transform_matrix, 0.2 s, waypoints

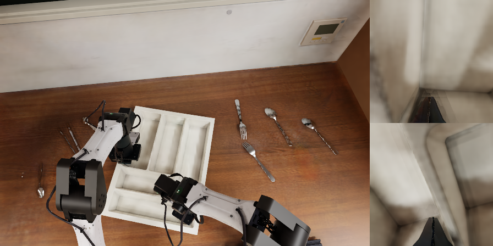R 166 -29 35, -4 -4 -100, 79 -61 0, 0. L 354 179 31, -24 4 -97, -18 -98 0, 0. Camera 59 -16 917, 45 -3 -89, -10 -99 -2
right matrix: 0.606 0.794 -0.036 0.166 0.793 -0.608 -0.039 -0.029 -0.052 -0.005 -0.999 0.035; gripper: 0.000
left matrix: 0.954 -0.180 -0.238 0.354 -0.175 -0.984 0.044 0.179 -0.242 0.000 -0.970 0.031; gripper: 0.000

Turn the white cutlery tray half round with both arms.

right matrix: 0.670 0.742 0.010 0.179 0.742 -0.670 0.012 -0.049 0.015 -0.001 -1.000 0.039
left matrix: 0.952 -0.179 -0.250 0.337 -0.174 -0.984 0.044 0.183 -0.253 0.002 -0.967 0.037
